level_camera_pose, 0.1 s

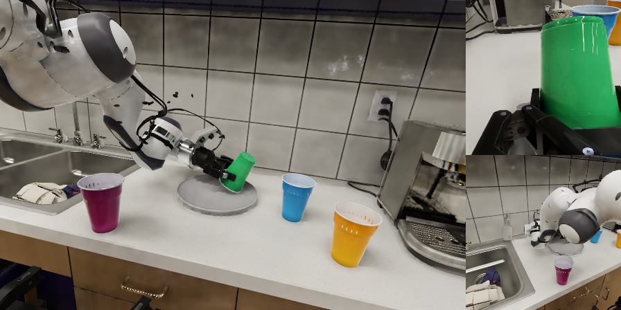R 47 283 712, 91 21 -35, -36 0 -93, 77. Camera 476, 3 29 96, 100 -9 0
R512571428591521465464500407077

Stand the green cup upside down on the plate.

R511571428591521464464500407077
